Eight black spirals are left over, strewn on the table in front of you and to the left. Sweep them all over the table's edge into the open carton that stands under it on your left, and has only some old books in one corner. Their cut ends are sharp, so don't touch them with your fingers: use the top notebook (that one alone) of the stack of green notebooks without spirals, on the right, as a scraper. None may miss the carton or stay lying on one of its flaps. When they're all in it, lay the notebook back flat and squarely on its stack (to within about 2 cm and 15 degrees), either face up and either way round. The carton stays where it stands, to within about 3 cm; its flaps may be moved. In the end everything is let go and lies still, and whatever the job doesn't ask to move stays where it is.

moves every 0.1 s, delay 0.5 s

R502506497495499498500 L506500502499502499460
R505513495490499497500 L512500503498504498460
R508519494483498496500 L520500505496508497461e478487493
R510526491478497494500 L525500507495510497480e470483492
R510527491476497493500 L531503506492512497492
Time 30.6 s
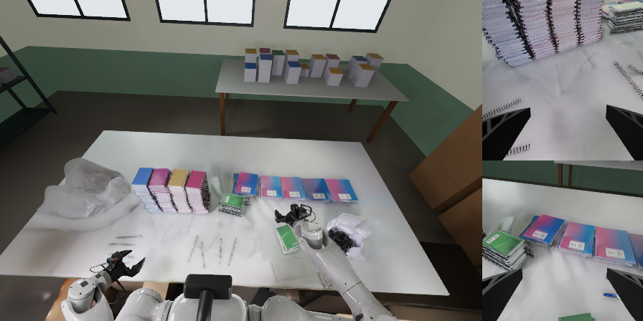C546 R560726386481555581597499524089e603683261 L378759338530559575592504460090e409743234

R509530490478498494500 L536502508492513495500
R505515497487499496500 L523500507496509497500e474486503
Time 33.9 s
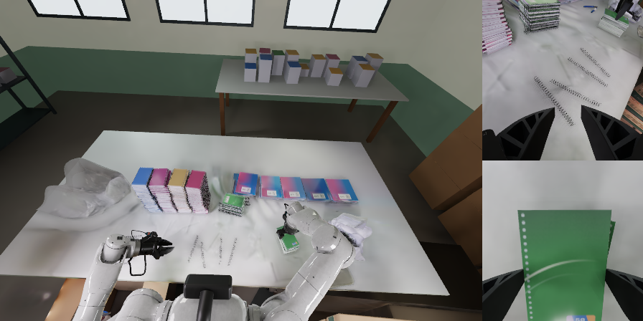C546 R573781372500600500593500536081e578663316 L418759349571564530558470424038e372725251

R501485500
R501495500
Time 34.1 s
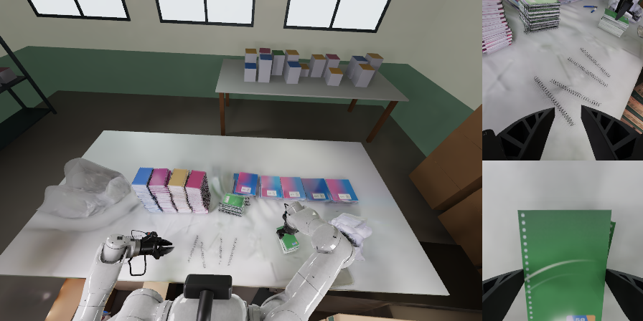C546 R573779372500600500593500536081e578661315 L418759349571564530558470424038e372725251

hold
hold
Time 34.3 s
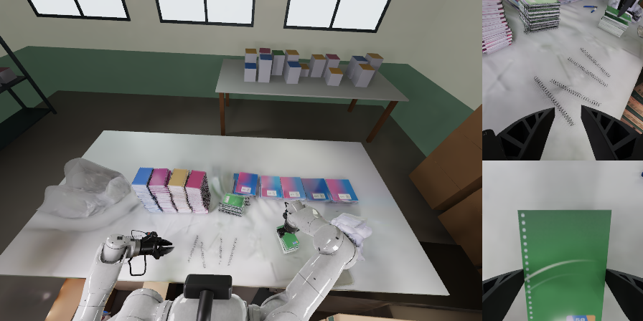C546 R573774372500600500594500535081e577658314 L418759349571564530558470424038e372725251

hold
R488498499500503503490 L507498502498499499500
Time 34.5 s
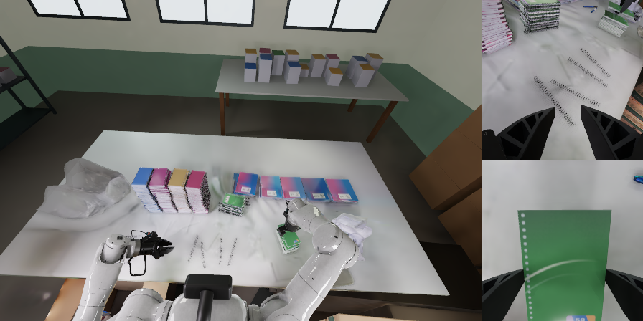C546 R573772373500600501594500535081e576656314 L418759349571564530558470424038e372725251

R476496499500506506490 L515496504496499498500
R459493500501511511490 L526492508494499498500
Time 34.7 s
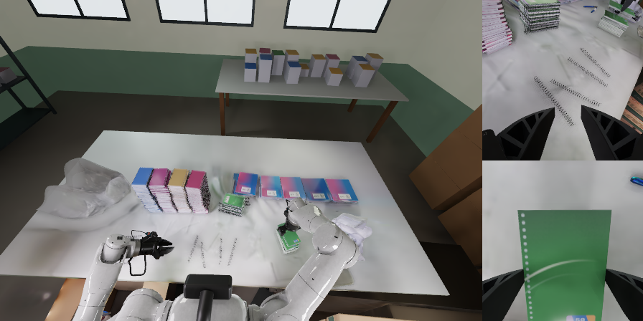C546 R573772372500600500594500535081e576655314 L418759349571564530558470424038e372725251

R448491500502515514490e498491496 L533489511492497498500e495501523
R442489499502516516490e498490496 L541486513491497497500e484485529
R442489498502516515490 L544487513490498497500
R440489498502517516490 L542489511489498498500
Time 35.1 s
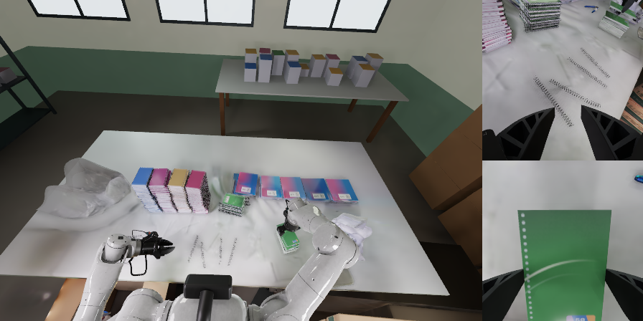C546 R569771372496600500595504531081e577655313 L421759349572564528559467426038e372725253

R440489498501517516490 L542489511488497498500
R440489498501517516490 L544487513488497498500e492475548
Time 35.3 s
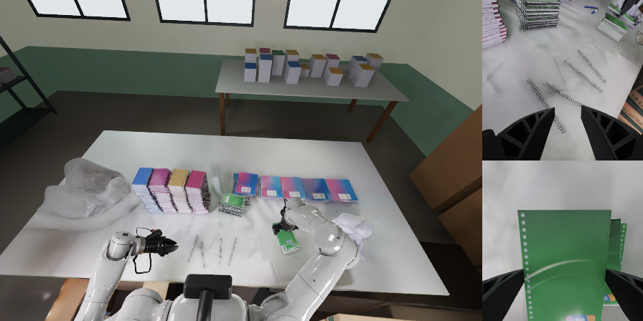C546 R555769372482598503597517517081e576653312 L430757352573564526560459432038e370724258

R440489497502516516490e512510494 L543484515490497498500e500486547
R440489496502516516490e517518494 L542482517491497498500
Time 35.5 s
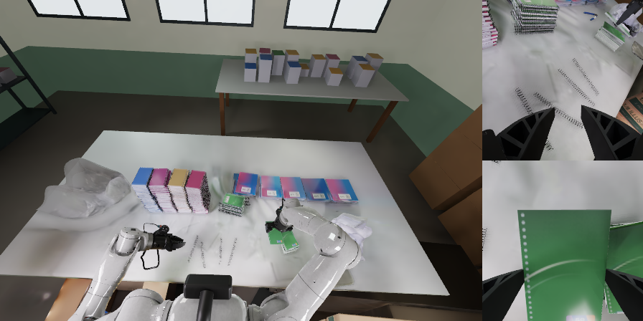C546 R545767372475597507597525508081e576652312 L437755355574563524560453435038e367720263

R438488496501517517490 L544481517491497496500
R439488496501516517490 L543486515493498496500
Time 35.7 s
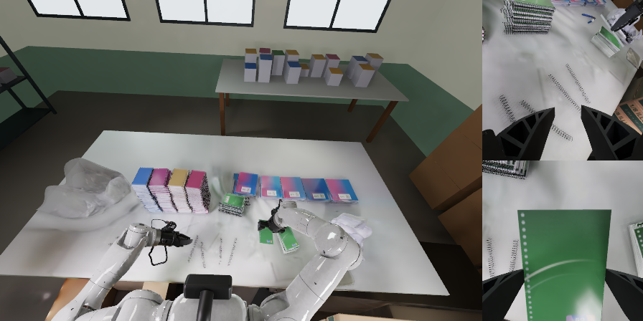C546 R533765372465593512593536495081e576651311 L446754356575563520561445442038e364714272

R442490496501515516490e526557496 L539490513494498497500
R454490497500513514490e521554497 L534498509496499497500e513501526
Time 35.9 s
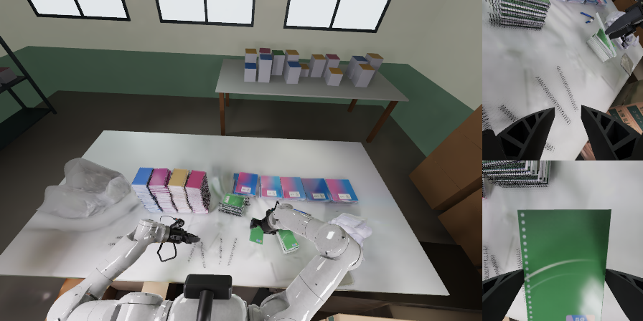C546 R521762372457588518587546485081e578653310 L454752358576564515562439450038e363712281

R465490498501509511490 L528503506e510498521
R482494500501504505490 L522510505
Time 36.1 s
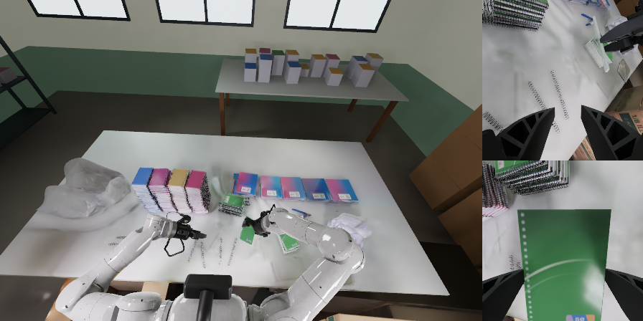C546 R508760372449582526578557474081e581657310 L463749361576563513562434457038e366713289

R494499498e505517497 L523512504500500500500
Re506517495 L520512502
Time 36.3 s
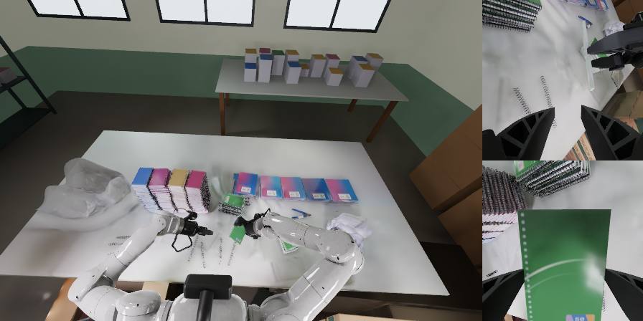C546 R496759371444576532569564467081e585665309 L470748364577562511561431462038e369715295

R501499501 L518510501e507499511
R501498502 L510506501e502494508
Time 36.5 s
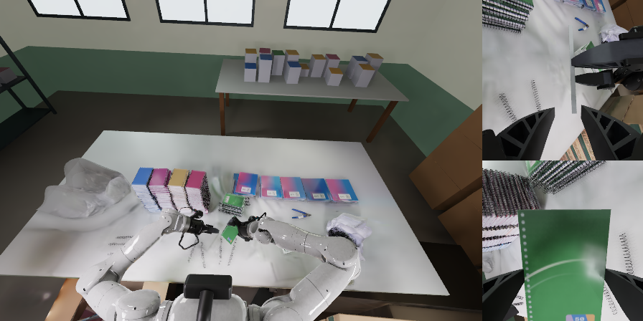C546 R488756370440571537561570463081e587674310 L477750365578561511560430462038e372716300

L502501501
L499498503
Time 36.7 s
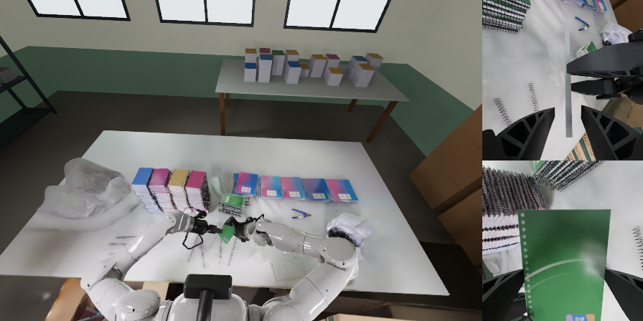C546 R487756370440571537561570463081e588676309 L480752366578562511561430463038e374717302

L500499502
hold
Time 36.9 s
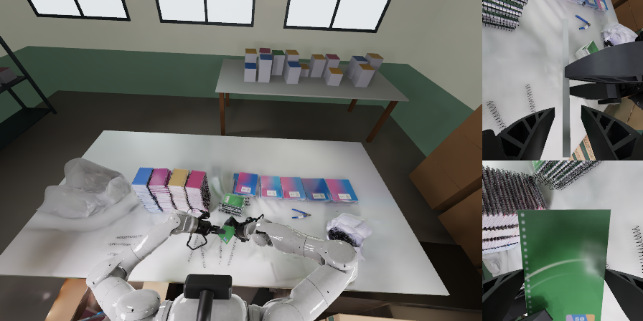C546 R487756370440571537560571462081e589678309 L484754366579561511560429464038e376718303

hold
hold
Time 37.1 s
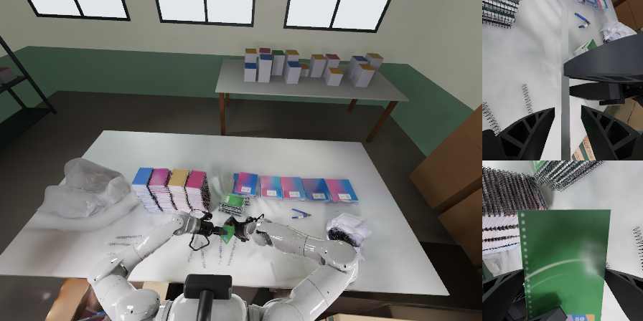C546 R488756370440571537560571463081e589678309 L485755366578561510560429463038e376717304

hold
L501499500500500500463
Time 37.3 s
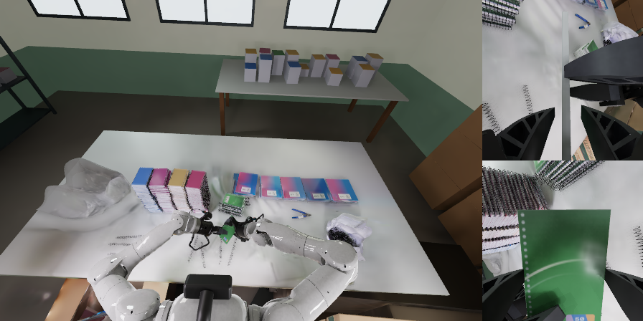C546 R488756370440571537560571462081e589679309 L485755366578561510560429463038e376717305

L500500500500500500463
L500500500500500500477
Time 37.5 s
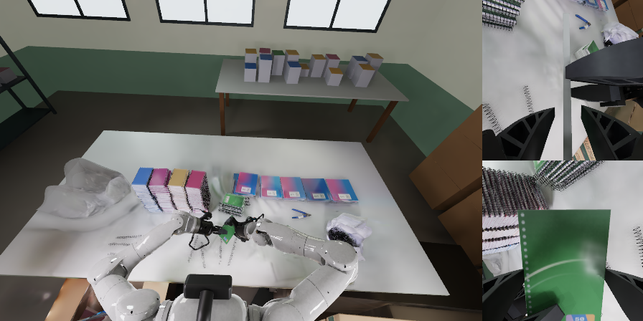C546 R488756370440571537560571462081e589679309 L485755366578561510560429463038e376717305

L500500499500500500495
L500500499500500500495
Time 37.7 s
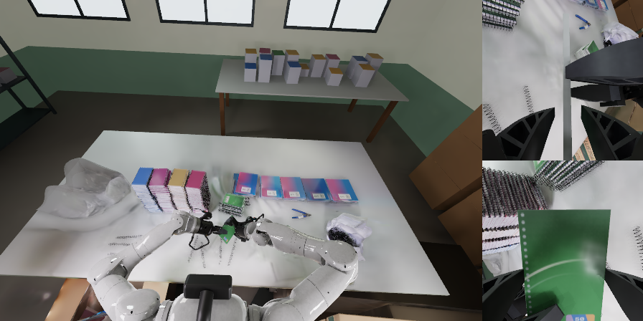C546 R488756370440571537560571462081e589679308 L485755366578561511560429463038e376717305

L500500499500500500495
R500501499500500500514
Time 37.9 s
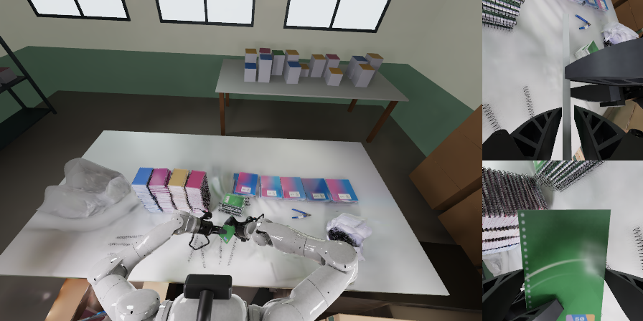C546 R488756370440571537560571462081e589679308 L485755367578561511560430463006e376717305

R500501499500500500509
R500500500500500500507
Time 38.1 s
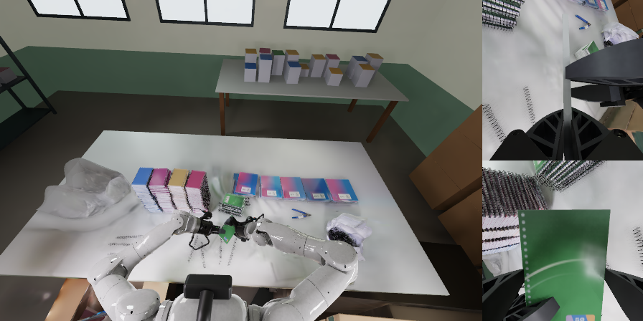C546 R488756370440571537560571462081e589679308 L485755367578561511560429463006e376717305

hold
hold
hold
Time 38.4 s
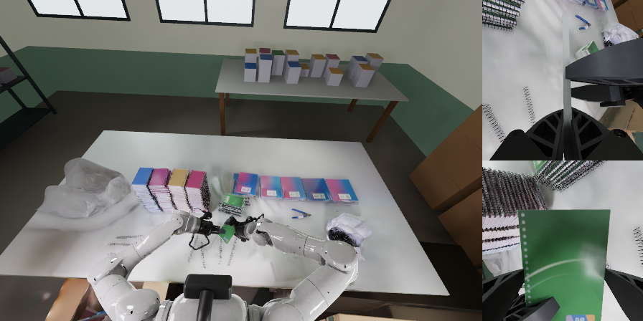C546 R488756370440571537560571462082e589679308 L485755366578561511560430463006e376717305

R506492496
R512485492
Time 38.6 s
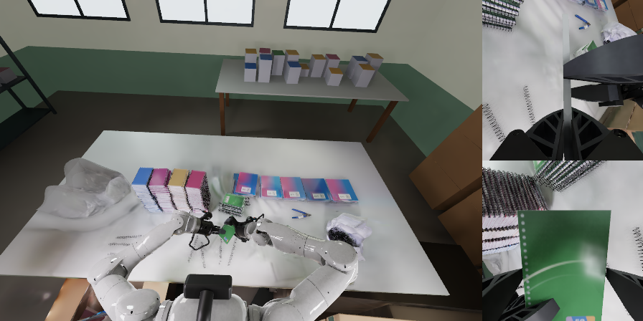C546 R488756370440571537560571462089e589679308 L485755366578561511560430463006e376717305

R526478490
R537475490e525509455 Le497490504
R549482499e523514452 L504506496501497504495e496490504
R555489506 L507510492503494509495
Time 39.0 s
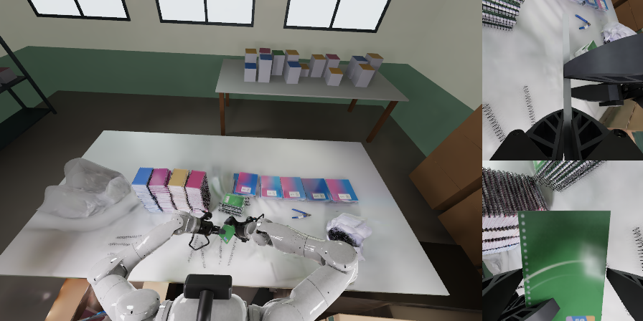C546 R489754369440571537560570463089e590678306 L485755366578561511560429463006e376717305

R558494509 L517518480505491513495
R557493510 L523524474506488517495
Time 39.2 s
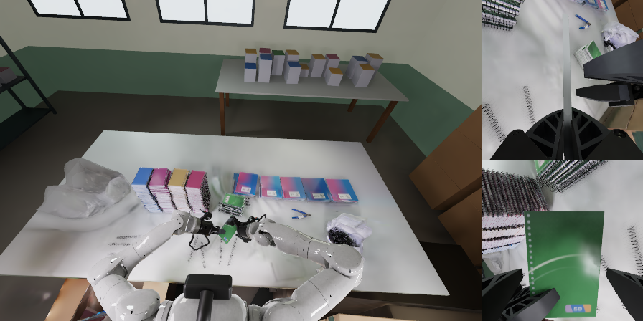C546 R493751367440571536561570463089e593679301 L485755366578561511560429463006e375717305

R545495509 L528527465505488518495
R534496508 L530528465506487519495
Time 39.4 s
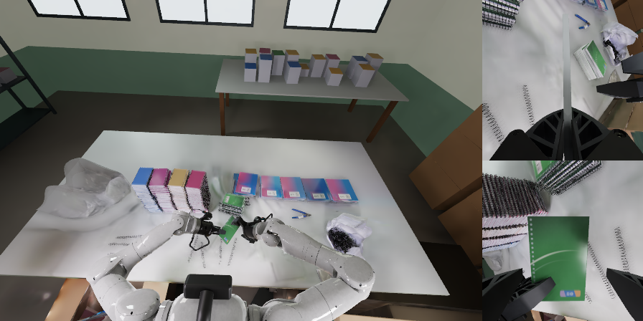C546 R505747366439571536561570463089e599681290 L485757366575565515565433465006e375715305

R516498503 L531528464506488518495
R506499502 L532526464505489517495
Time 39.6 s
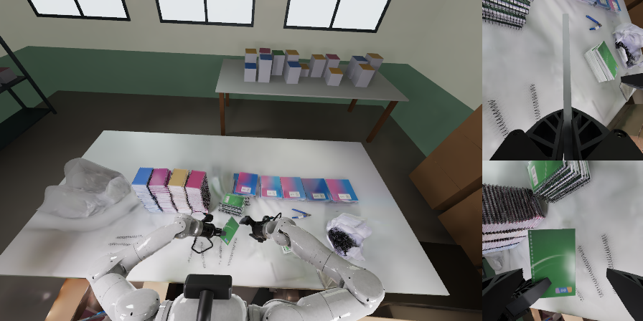C546 R513746367439571536561571463089e600682284 L486760365567570523573440468006e376716306

L526521472504491513495
L522516478503494509495
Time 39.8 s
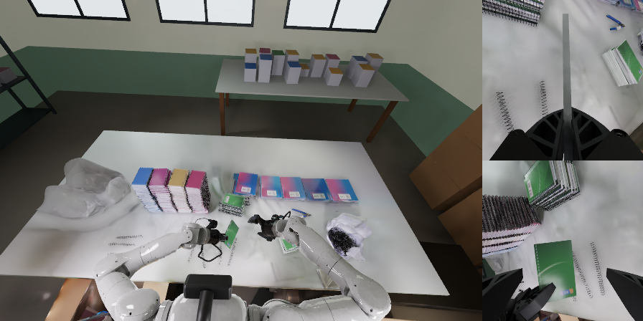C546 R524745369440571537560571463089e602683279 L491767359549580535587457477006e384722310

L511509489501497505495
L503498506504502503495e508479520
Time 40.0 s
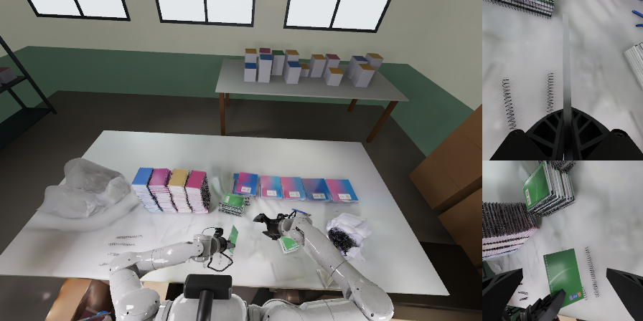C546 R527745370440571537560571462089e602684278 L495773353533584544595471485006e396729314

L500499504e501492506
hold
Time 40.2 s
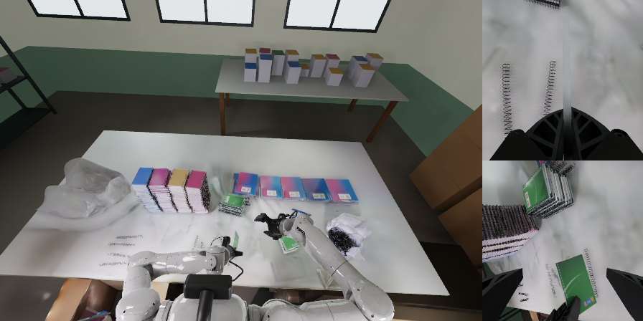C546 R527745370440571537560571462089e602684278 L499776349524585547597478489006e404730318

hold
hold
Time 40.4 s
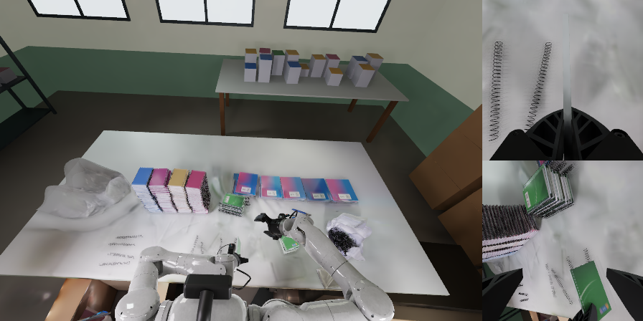C546 R527744370440571537560571462089e602684278 L502779345520586547598482492006e410728322

hold
hold
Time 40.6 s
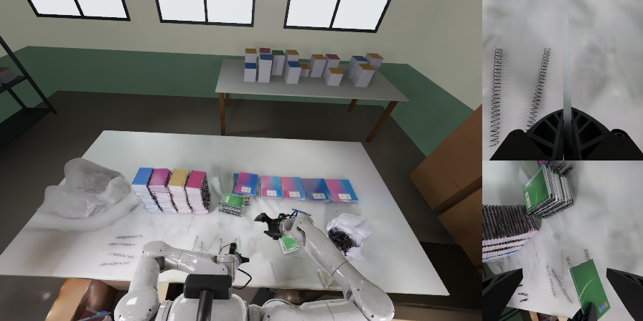C546 R527744370440571537560571462089e602684278 L502778346520585548598482492006e411725325

hold
hold
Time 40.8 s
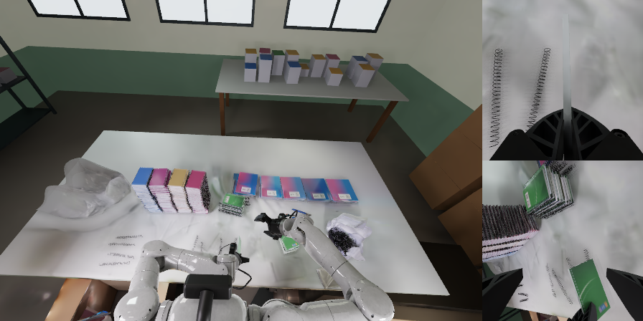C546 R527744370440571537560571462089e602684278 L502778346520585548598482492006e411725325

L500509501500500500508
L500518501
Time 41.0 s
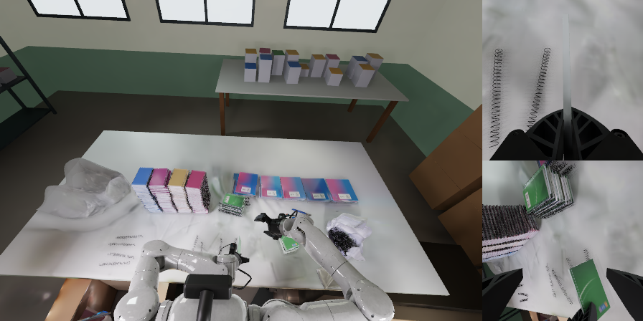C546 R527744370440571537560571462089e602684278 L502778346520585548598482492006e411725325

L491521500
L485519499500500502500e489494501
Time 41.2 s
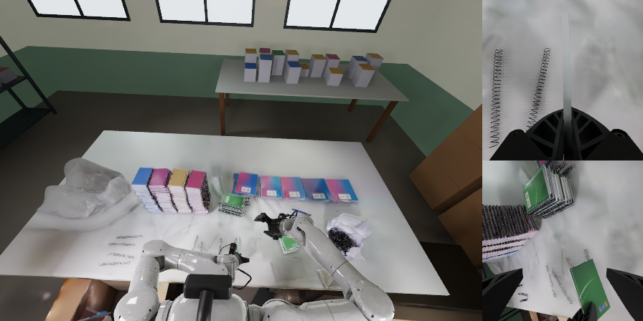C546 R527744370440571537560571462089e602684278 L502779346520585549598482491006e411725325

L472511501e478487501
L463502504500500502500
L457500506
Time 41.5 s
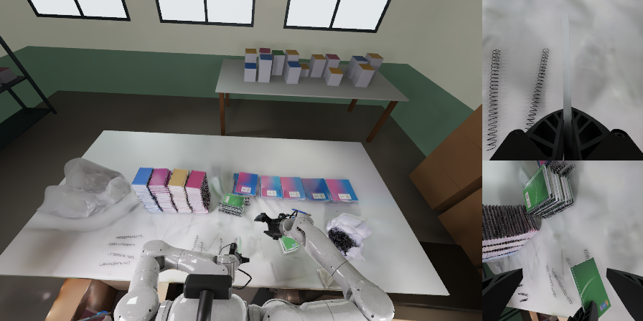C546 R527744370440571537560571462089e602684278 L502781347520585549598482491006e410725324

L457500504500500502500
L457501504500500503500
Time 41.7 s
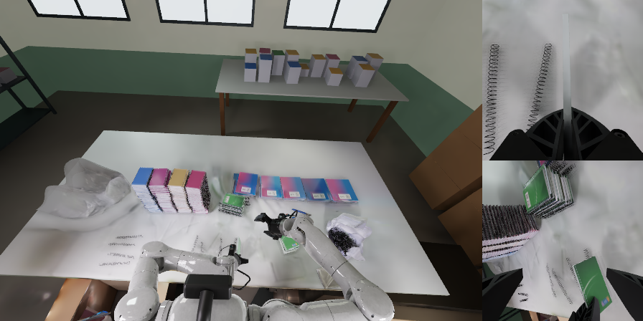C546 R527744370440571537560571462089e602684278 L498786346519585549598483491006e407724324

L457500504
L457500504500499502500
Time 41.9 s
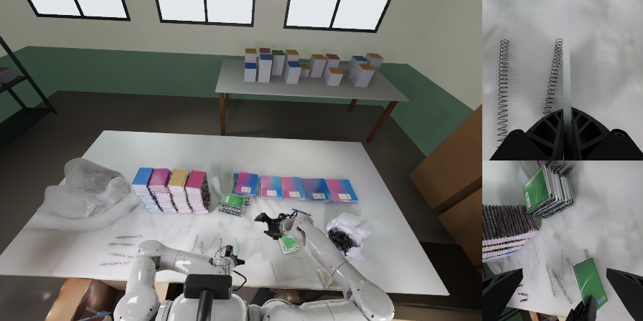C546 R527744370440571537560571462089e602684278 L493786347519585549598483491006e402722323

L456500505
L457500505501500502500
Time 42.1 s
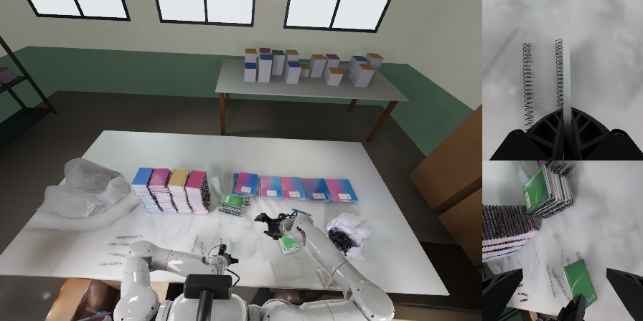C546 R527744370440571537560571462089e602684278 L484786348518585549598484491006e394719321

L455500504501499503500
L456500503500499503500
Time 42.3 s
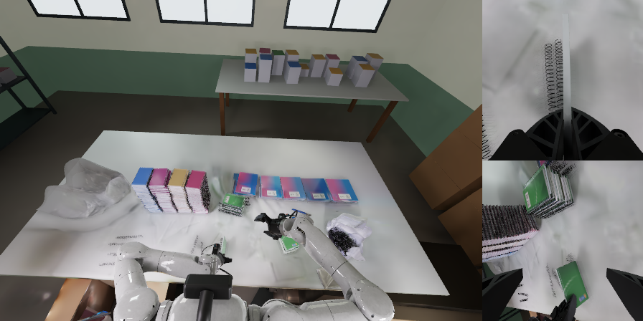C546 R527744370440571537560571462089e602684278 L476786348517586549599485491006e387716318

L457500504
L456500505500499502500
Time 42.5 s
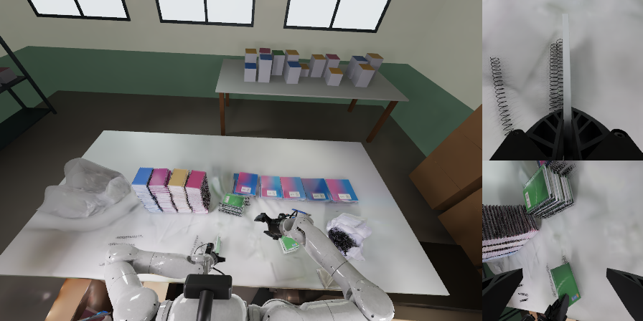C546 R527744370440571537560571462089e602684278 L466786349516586549599487491006e378711312

L455500504e478483465
L456499504500499503500e481484465
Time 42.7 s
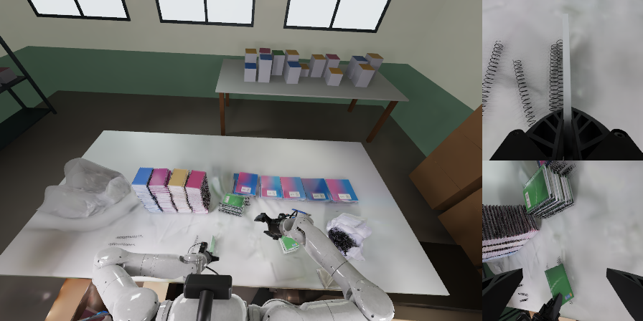C546 R527744370440571537560571462089e602684278 L459786350515586550599488491006e374708308

L456501503500499503500
L457501503
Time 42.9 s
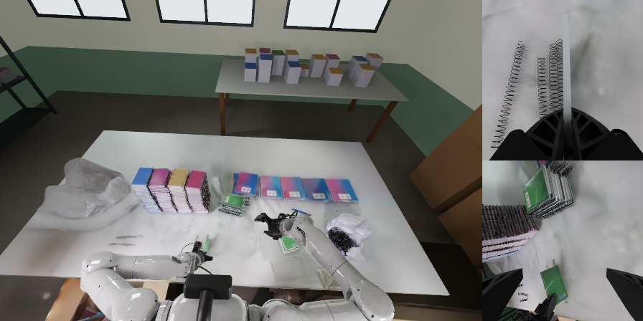C546 R527744370440571537560571462089e602684278 L449786351514586549599489491006e367703301

L454501504500498503500
L454500504500498503500
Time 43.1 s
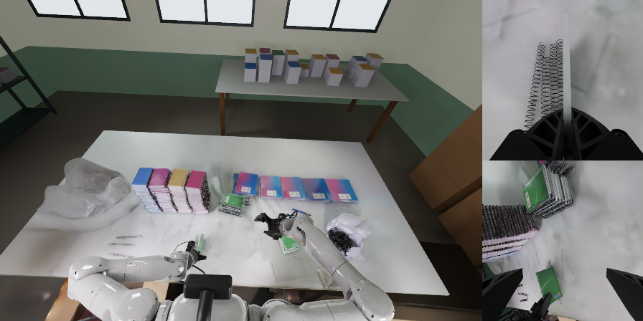C546 R527744370440571537560571462089e602684278 L441786352513586550599491491006e363699294

L456500505
L455500505500499503500
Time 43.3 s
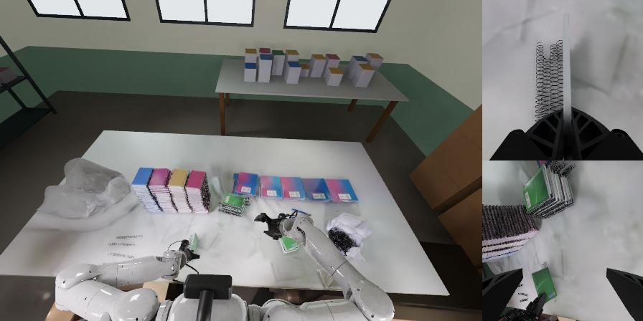C546 R527744370440571537560571462089e602684278 L433786352512586549599491490006e360695288

L456499505501499503500
L459499506501499502500
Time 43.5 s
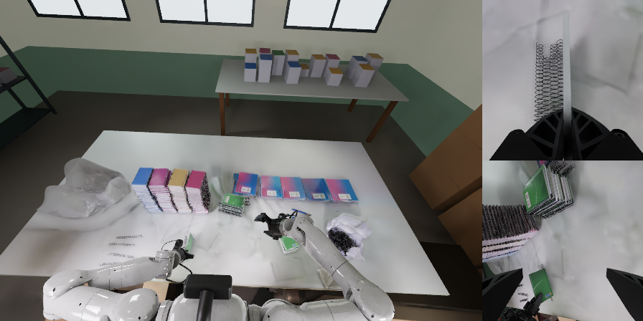C546 R527744370440571537560571462089e602684278 L424786353511586549599493491006e358691282

L457500505500499503500
L458499505
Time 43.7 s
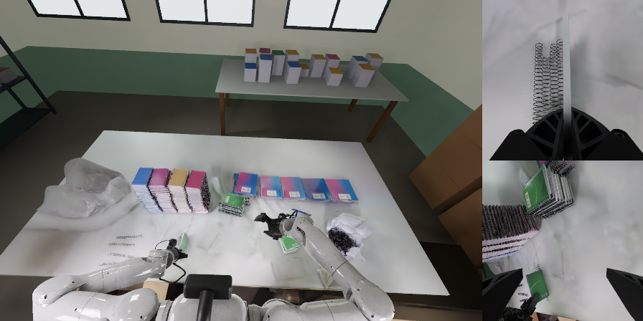C546 R527744370440571537560571462089e602684278 L418786353511586549599493491006e357689278

L458499505501499502500
L457499505501499503500
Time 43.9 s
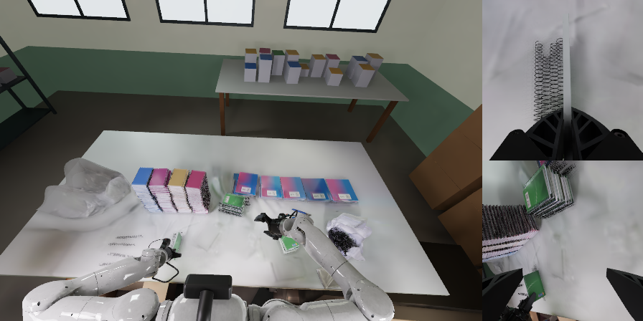C546 R527744370440571537560571462089e602684278 L410786354509586550599495490006e357686274

L458499504
L466497504
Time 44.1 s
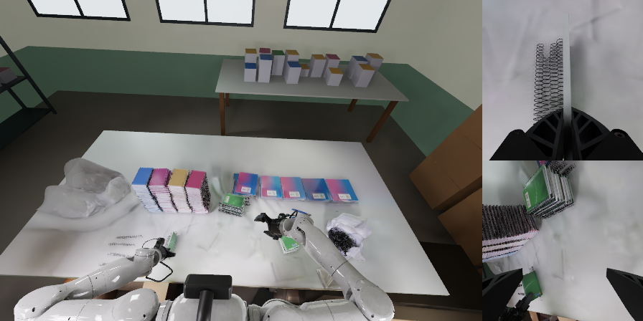C546 R527744370440571537560571462089e602684278 L400786355508587549599496490006e356683270

L473495504500498502500e501491498
L489484504500496501500e501490498
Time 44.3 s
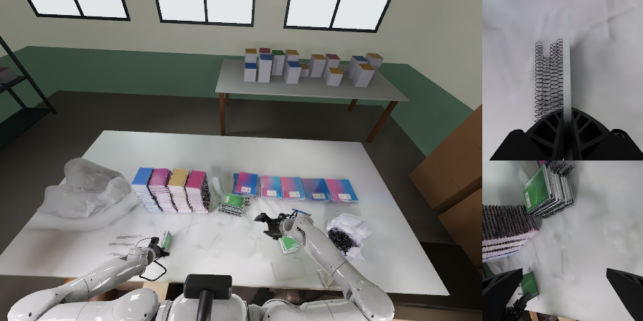C546 R527744370440571537560571462089e602684278 L392786356507586550600498490006e356681267

L501478500499494500500
L499483505500488499500
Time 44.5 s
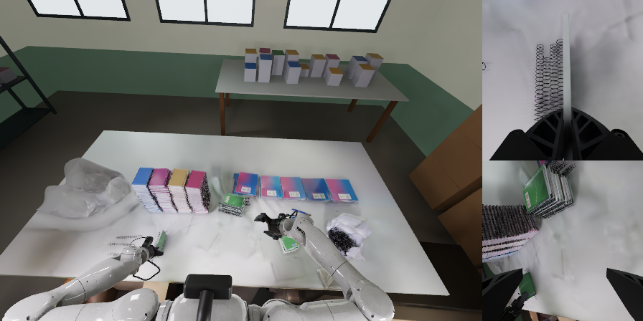C546 R527744370440571537560571462089e602684278 L386786356506586550600498490006e357680265

L490489513502482499500
L483496517503476498500
